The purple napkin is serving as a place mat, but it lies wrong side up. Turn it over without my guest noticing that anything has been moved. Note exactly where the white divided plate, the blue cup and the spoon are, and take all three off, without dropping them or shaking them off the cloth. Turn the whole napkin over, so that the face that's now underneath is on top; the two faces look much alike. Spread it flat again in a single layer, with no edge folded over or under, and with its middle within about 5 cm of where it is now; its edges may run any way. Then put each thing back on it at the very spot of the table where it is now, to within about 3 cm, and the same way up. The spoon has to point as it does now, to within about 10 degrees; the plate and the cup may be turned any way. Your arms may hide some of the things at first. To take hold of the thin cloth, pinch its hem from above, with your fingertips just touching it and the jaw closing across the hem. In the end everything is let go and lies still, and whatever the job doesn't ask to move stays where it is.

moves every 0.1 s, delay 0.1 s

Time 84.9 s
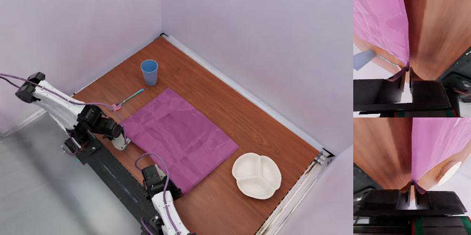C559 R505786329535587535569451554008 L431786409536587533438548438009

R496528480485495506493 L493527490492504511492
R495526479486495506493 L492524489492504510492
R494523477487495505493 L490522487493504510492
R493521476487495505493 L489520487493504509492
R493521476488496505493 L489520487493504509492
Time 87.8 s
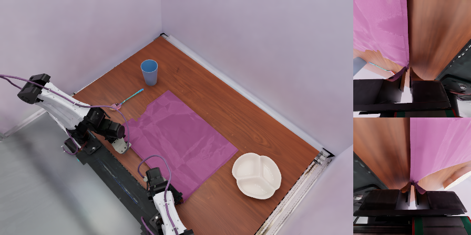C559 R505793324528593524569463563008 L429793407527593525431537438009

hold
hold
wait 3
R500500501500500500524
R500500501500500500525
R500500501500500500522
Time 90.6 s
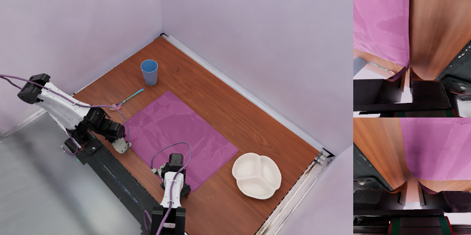C559 R506794326502600500575499566026 L430793407528593525431537438009

R496500496498499503500
R497500496498499503500
R498500497
R499500497499499501493
R500500497499500501493
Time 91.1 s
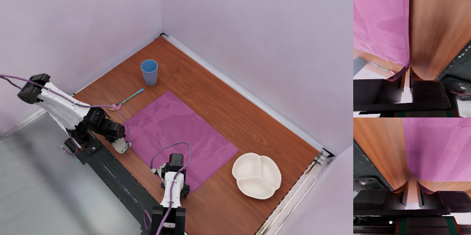C559 R505794326500600499574500567022 L430793407528593525431537438009

R500500497499500500495
R500500498
hold
hold
R500500499500500500494
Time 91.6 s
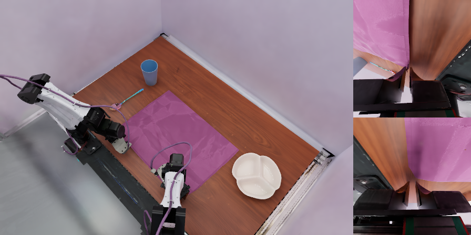C559 R505794325499600499574501567016 L430793407528593525431537438009

R500500499500500500494
R500500500500500500495
hold
hold
hold
R500500500500500500490
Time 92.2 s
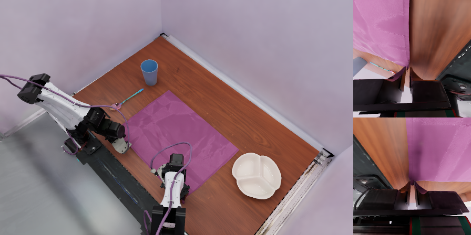C559 R505794325499600498574502567010 L430793407528593525431537438009

R500500500500500500490
R500500500500500500492
R500500500500500500492
R500500500500500500492
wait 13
R504487503503500496492 L502489504501500499492
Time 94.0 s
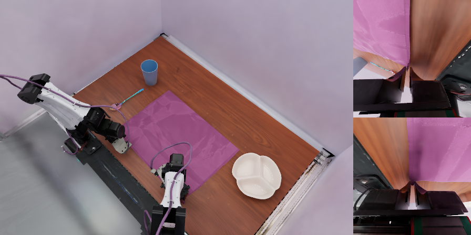C559 R505794325499600498574502567008 L430793407528593525431537438009

R507475506505500494492 L505476507502500497492
R512454511510500489492 L511456512504500495492
R518438516514501484492 L516439517506501493492
R521428517516501481492 L518429521508501493492
R522425515515501480492 L516426522509502494492
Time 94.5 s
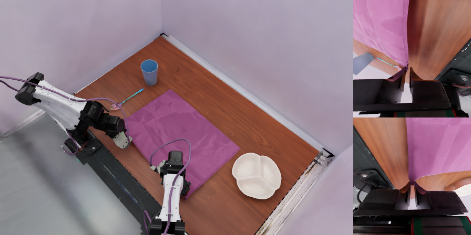C559 R508783328507599509574489567009 L434781410533590527435543437009

R523424514514501480492 L514426522510503496492
R524424514514501479492 L514427522510503496492
R525423514516502479492 L514428522510504496492
R525422515517502479492 L515429522510504496492
R525421516518502479492 L515429521509504496492
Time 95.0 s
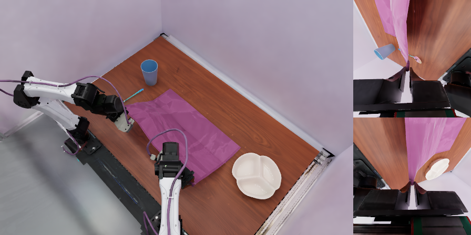C559 R515756334528592527568461562009 L441753417542583536442555441009

R525420517518501478492 L516429521509504496492
R534428526518501478492 L525437528512503493492
R543437534517500477492 L534445536515503490492
R550444543517501477492 L542452542517502487492
R556442547519501476492 L549449546519502483492
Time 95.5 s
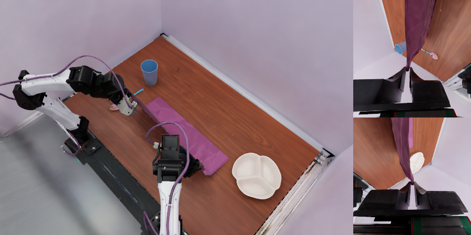C559 R524733342545578544558437552009 L449731427550575544446566448009

R543451535515501480492 L537457535515502486492
R544446535516501479492 L539452536516502484492
R546443536516501478492 L540448538517501483492
R554437543519502476492 L548441546519501480492
R543447533516502480492 L537451536516500483492
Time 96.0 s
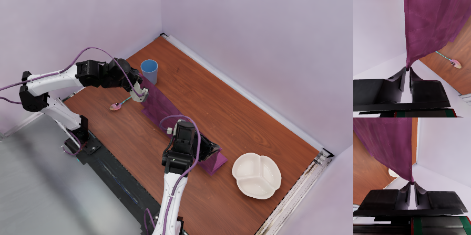C559 R539722356557561555545421541009 L464720440560560553456580460009

R542444533516502480492 L537447537517500482492
R544439534518502479492 L538441539519500481492
R552431540521502477492 L545433547521500478492
R541442531517502480492 L536443537517500482492
R540441530518502480492 L534443536518500481492
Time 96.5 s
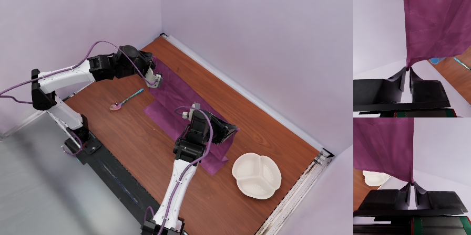C559 R554711370566543562532410529009 L478709453568542560469591472009

R540437529519502479492 L533439536519500480492
R544436531519502480492 L536437539518500479492
R544440531518502481492 L536441539517500481492
R540445527516502483492 L532447535515500484492
R537446525516502484492 L529449533514500485492
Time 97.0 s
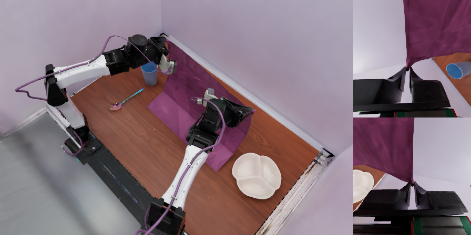C559 R568702383570526567519403518009 L492700466573524564481597485009

R537447523515502485492 L528450532513500485492
R536449523515502485492 L528453532512500486492
R537451523514502486492 L528456532512500486492
R536453522514502486492 L528457532512500487492
R536453522514503486492 L527457531512500487492
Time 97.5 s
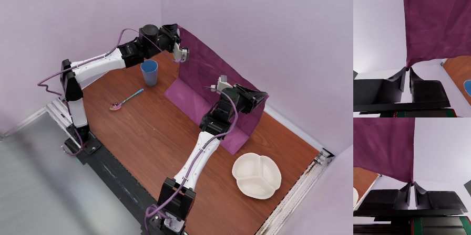C559 R580695394571514569510401510009 L505693477574512566490599492009

R535453521514502486492 L526456531512501487492
R531449517514502486492 L521453526512501486492
R527447512514502486492 L517451522512501486492
R517445503513502487492 L508448513512501487492
R509443496512502487492 L500446507511500488492
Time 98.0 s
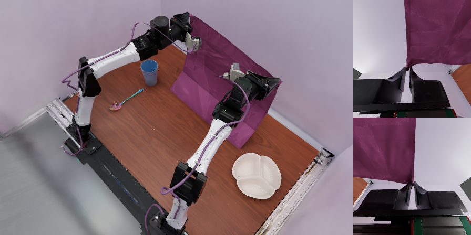C559 R592688405572504569502400502009 L516687488575502566498600499009

R502445490511502489492 L492447500510500490492
R498446487510502489492 L488448496509500491492
R497451485509503490492 L487455494508500492492
R496456485508503491492 L487460494507500493492
R497463486507503493492 L489467495506500494492
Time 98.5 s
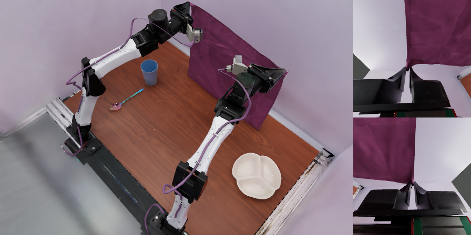C559 R592677405571494570496400496009 L516675488575492566506600505009

R498467487506503493492 L489468496506500495492
R498471488506503494492 L490471496506500495492
R499473488506503494492 L491474497506500495492
R499473488506503494492 L491475497505499495492
R499473488506503494492 L491475497505499495492
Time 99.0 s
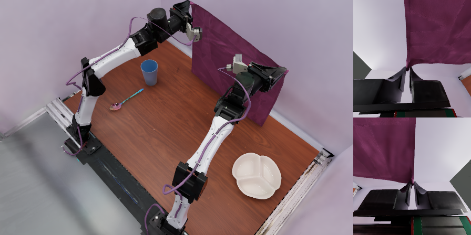C559 R591675404571493570494400495009 L516673487575491566506600506009

R499473489506503495492 L491476498505499495492
R499476489505503495492 L492479498504499496492
R500483491504503496492 L493485499503499497492
R501492493503503498492 L494490500502499498492
R502496494502503499492 L495495501
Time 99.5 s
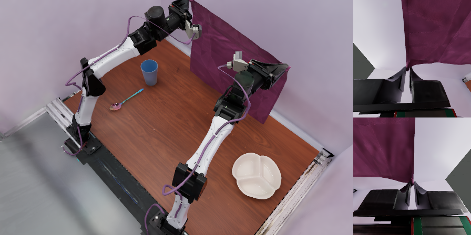C559 R591669403571487569490401491009 L515668486575487565510599509009

R502499495 L496497502
R502501495 L496498501
R502502496 L496499501
R502503496 L496499502
R502503497 L496499502
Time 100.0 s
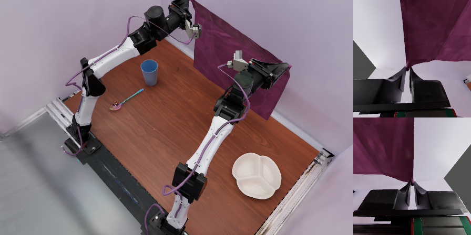C559 R591668403571484568489401490009 L515668486575485564510599510009

R502503497 L496499502
R502503497 L496499502
R502502497 L496499502
R501501497 L497500502
R501500497 L497500502
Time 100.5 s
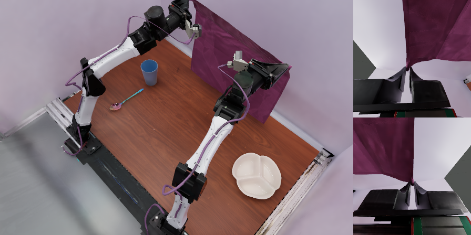C559 R591668403572485568489401490009 L515668486575485564510599510009

R501500498 L497500501
R502500498 L497500501
R502501499 L497500502
R502501499 L499502502
R502501499 L499503502
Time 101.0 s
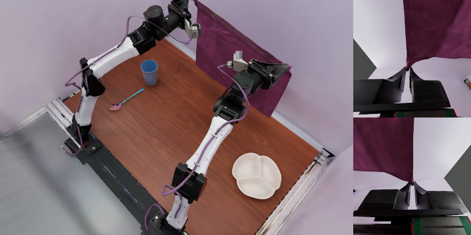C559 R591668402572485568489401490009 L514667486575485564511599511009

R502501499 L499502502
R502501499 L499502502
R502501499 L499502502
R502501499 L499502502
L499502502
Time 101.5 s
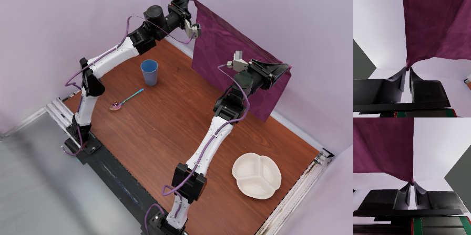C559 R591668402572485568489401490009 L514667486575485564510599511009

L499502502
L499502502
L499502502
L499502502
L499502502
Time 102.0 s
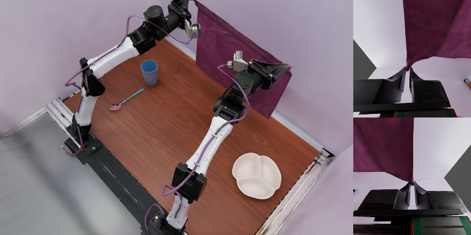C559 R591668402572485568489401490009 L514667486575485564510599511009

L499502502
hold
hold
hold
hold
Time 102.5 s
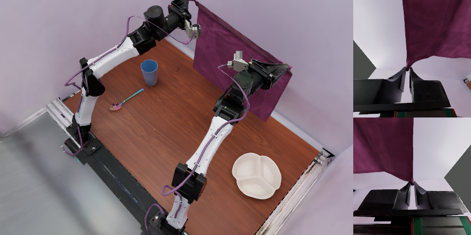C559 R591668402572485567489401490009 L514668486575486564510599510009

hold
hold
hold
hold
hold
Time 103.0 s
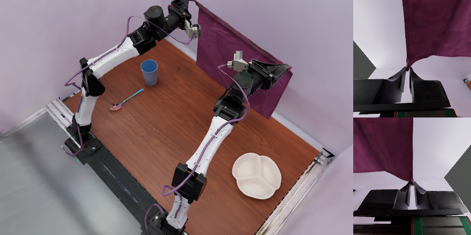C559 R591668402572485567489401490009 L514668486575486564510599510009

hold
hold
hold
hold
hold
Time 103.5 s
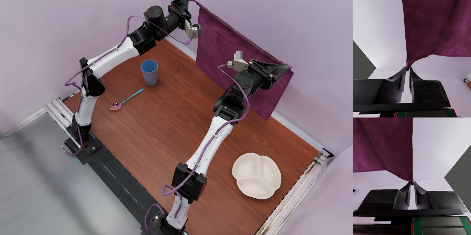C559 R591668402572485567489401490009 L514668486575486564510599510009

hold
hold
hold
hold
hold
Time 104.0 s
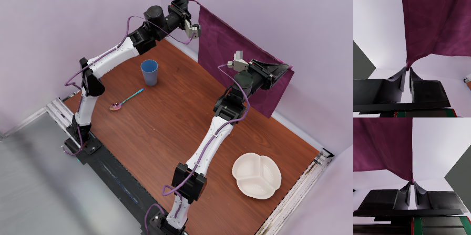C559 R591668402572485567489401490009 L514668486575486565510599510009

hold
hold
hold
hold
hold
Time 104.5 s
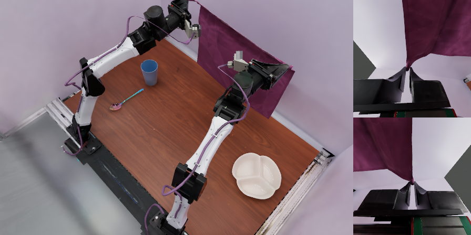C559 R591668402572485567489401490009 L514668486575486565510599510009

hold
hold
hold
hold
hold
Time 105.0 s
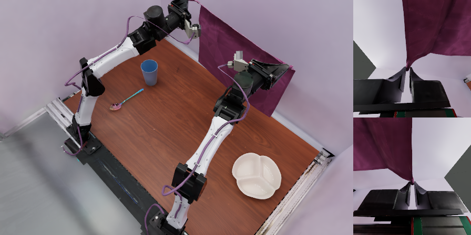C559 R591668402572485567489401490009 L514668486575486565510599510009

hold
hold
hold
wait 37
R499509500 L500509499
R499519500 L500519499
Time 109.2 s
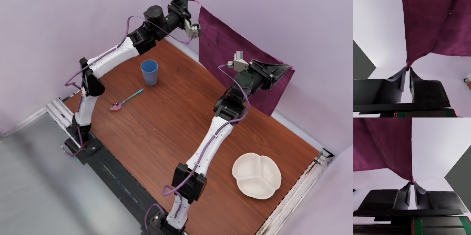C559 R591668402573485567489401490009 L514668486575485565510599510009

R499531499 L499529499
R497535497 L498530498
R493526493503499498492 L497525496502501497492
R492517489505500497492 L495518495503501494492
R481508480505500497492 L484507484502501494492
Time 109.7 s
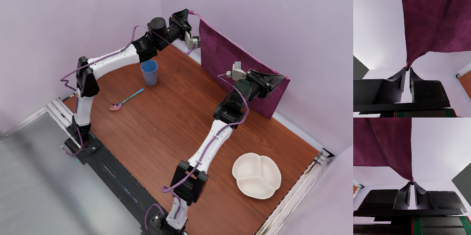C559 R592685404573492568493400496009 L514685487575492566504600508009

R471504471504500499492 L475502474501501495492
R463502464503500500492 L468499467500501497492
R468493469504501499492 L474489471500501496492
R469496470504501500492 L475492471499500497492
R470506471502502502492 L476503472498500499492
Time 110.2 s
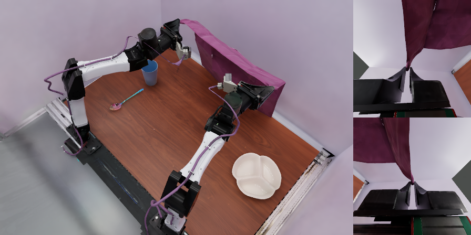C559 R584689396571493570493400496009 L505689480575491565505600508009

R467521468499503504492 L473520470495499503492
R473518474499503504492 L481517476496500502492
R473517473499504504492 L482514475495500502492
R472521472498504506492 L482520473494501503492
R469532469496505507492 L480530470493501505492
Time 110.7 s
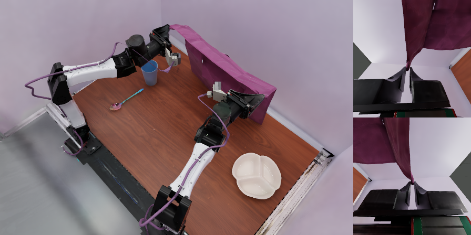C559 R574691387570494571494400497009 L494691471575493566503600507009

R468536468493505510492 L479535468490501508492
R468538470492504511492 L480537468489501510492
R472539474491504512492 L485538471488501511492
R472547475489504513492 L486545471487501513492
R472552476487504514492 L487550470485502514492
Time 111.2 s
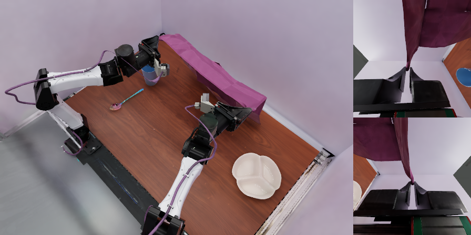C559 R563697377571503570502400503009 L483697461574501567498600501009

R473552478488503514492 L488551472486502514492
R472553477487503514492 L487552470485503515492
R470554476487503514492 L486553468485503515492
R468557474486502515492 L485556466484503516492
R475549480488502512492 L491548472486504513492
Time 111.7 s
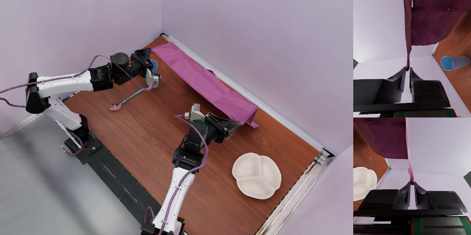C559 R554708369571519568514402513009 L475707454572517568487599490009

R475549480488502512492 L491549471486504514492
R473551479487501512492 L489551469486504515492
R468557475485501514492 L484557465485504517492
R473549478487501511492 L487550470487504515492
R472549478487501512492 L486550470486504515492
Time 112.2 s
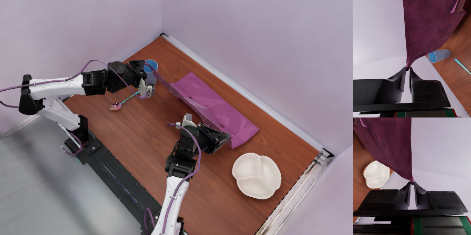C559 R546718362569533565525406522009 L468717446569530565478595479008

R470552478486500512492 L486552468485504516492
R466558474484500514492 L482558463484504518492
R472550478486500511492 L486550468486504516492
R471550476487500511492 L483550467486504516492
R469551476487499512492 L482552465486505515492
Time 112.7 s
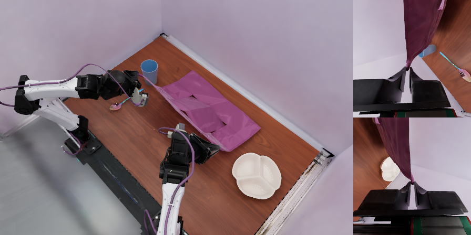C559 R538727355566546560535411530009 L461726440565543563469590470008

R467551475487498511492 L481552463486505515492
R465552472486498512492 L477553462486505516492
R464552471487499512492 L476552460485505516492
R466550473487499511492 L477551462486505516492
R465552471487498512492 L475553460485505516492
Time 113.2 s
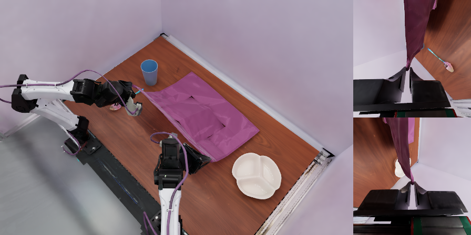C559 R529737347561557554543418538009 L453736432560554559462584462008

R465552470487498512492 L474553459484505516492
R466549471488498512492 L475551461485505516492
R465548470487498512492 L472550460485505516492
R464548468487499512492 L470550459485504516492
R466546470488499511492 L471547461485504516492
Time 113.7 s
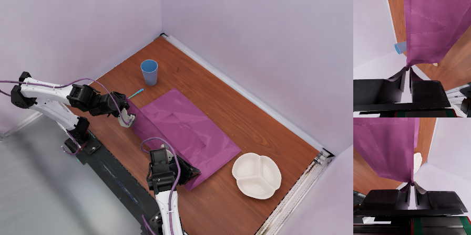C559 R520748339555568549551426545009 L445747423555564553454577456008

R466547468489499510492 L469547461486503514492
R466546467492500508492 L467546460487502512492
R470541470493500507492 L470542463489503511492
R470541469494501506492 L469541464490501510492
R472541469495503506492 L468541465490499509492
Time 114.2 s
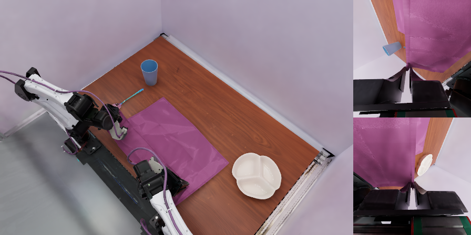C559 R509758331549574546554433551008 L436758414552571547447570453008

R475538472495502505492 L470538469491500509492
R479540474494503506492 L472542473491499511492
R484543475492504508492 L473544479491498514492
R489550479489503510492 L477550483490499517492
R491554484488500511492 L482554485489501519492
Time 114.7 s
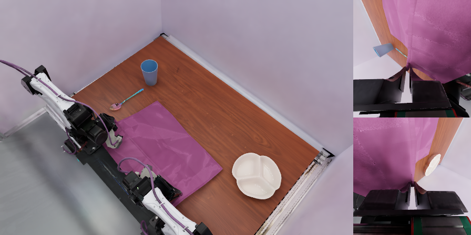C559 R503768325547577543557436552008 L430768407551574544447567448008

R495553490487499512492 L487553489487502520492
R497549494486497512492 L491549491487504521492
R494537495488495510492 L492538488489506519492
R493533497489492510492 L494534485489509518492
R493531497489491509492 L493533485489510518492
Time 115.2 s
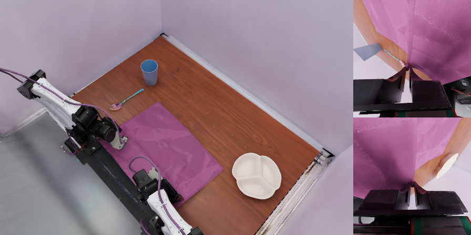C559 R504781324543584534566446552008 L430780409543581540446558440008

R495532496489492510492 L493534486489508517492
R494528495490493508492 L491530487490508517492
R492526494490491508492 L490528485490509517492
R491525493490492507492 L488526485490509516492
R493526491490493507492 L487527485490508516492
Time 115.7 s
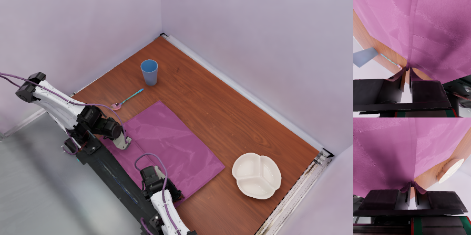C559 R506785327537587532569452554008 L433785410540585536443553438008

R493526490490493507492 L487527485490508516492
R493526490490493507492 L487527485490508517492
R492524490490493507492 L487526484490508516492
R490521490491493506492 L486523483491508515492
R489519489492493506492 L484521481491508514492
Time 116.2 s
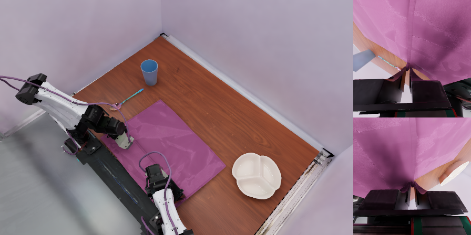C559 R507788328534590528570455556008 L434788412537587534441550437008

R489518488493493505492 L484519481491507513492
R489517487493494505492 L483519481491507513492
R489517487493494505492 L483519481491507513492
R490515488494495505492 L483519481492507513492
R491510492495496504492 L484517483492506512492
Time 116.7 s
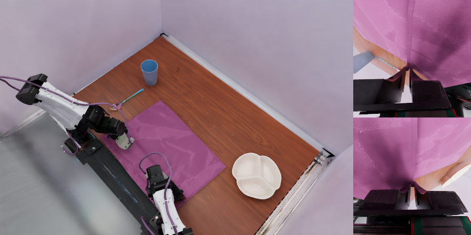C559 R506791326532591526570459559008 L434789411535588532439548437008

R494505496497497503492 L486512486493504510492
R496502498498498502492 L489508490494503507492
R498501498 L492505492496502505492
R499501498 L495503494497502503492
R500500498 L497502495498501502492
